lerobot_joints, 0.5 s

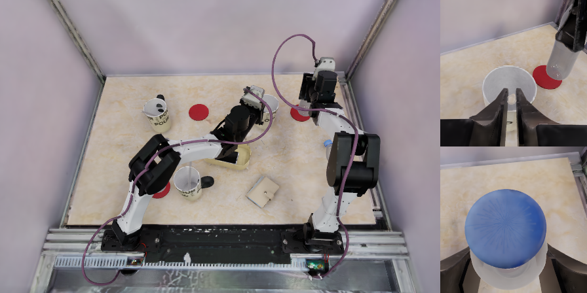R joints -3 105 72 10 5 0, 536 -346 162, 90 -12 -41, -12 -99 3, 54. L joints -51 125 86 38 -20 -5, 447 -149 195, 86 -51 -3, -50 -86 8, 9. Camera -150 -35 966, 48 4 -88, 2 -100 -4
{"right_j1.pos": -2.9, "right_j2.pos": 105.4, "right_j3.pos": 71.8, "right_j4.pos": 10.0, "right_j5.pos": 4.7, "right_j6.pos": 0.0, "right_grip.pos": 60, "left_j1.pos": -50.6, "left_j2.pos": 124.6, "left_j3.pos": 85.8, "left_j4.pos": 37.6, "left_j5.pos": -19.9, "left_j6.pos": -4.8, "left_grip.pos": 10}

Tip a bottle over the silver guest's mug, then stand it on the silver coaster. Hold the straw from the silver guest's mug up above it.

{"right_j1.pos": -2.9, "right_j2.pos": 107.7, "right_j3.pos": 71.5, "right_j4.pos": 15.2, "right_j5.pos": 2.0, "right_j6.pos": 0.1, "right_grip.pos": 46, "left_j1.pos": -50.1, "left_j2.pos": 126.6, "left_j3.pos": 83.9, "left_j4.pos": 40.5, "left_j5.pos": -19.4, "left_j6.pos": -4.5, "left_grip.pos": 0}
